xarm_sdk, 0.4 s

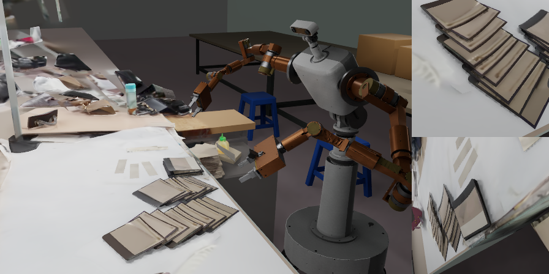R 637 -537 204, 73 40 -55, -35 -47 -81, 84. L 792 404 254, 71 -39 -59, -39 -91 13, 84. Base. Head 0 39. Camera 1393 1581 862, -34 -87 -34, -93 37 0
right.set_servo_cartesian([637.3, -537.0, 203.5, -124.3, -11.8, -53.7])
right.set_gripper_position(848)
left.set_servo_cartesian([791.5, 404.0, 253.9, 168.1, -52.7, -13.7])
left.set_gripper_position(850)
base.move(0.0, 0.0, 0.0)
head.move(0.0, 38.6)

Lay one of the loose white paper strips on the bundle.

right.set_servo_cartesian([637.1, -537.3, 203.7, -124.2, -11.7, -53.8])
left.set_gripper_position(843)
base.move(19.9, 2.4, -0.1)
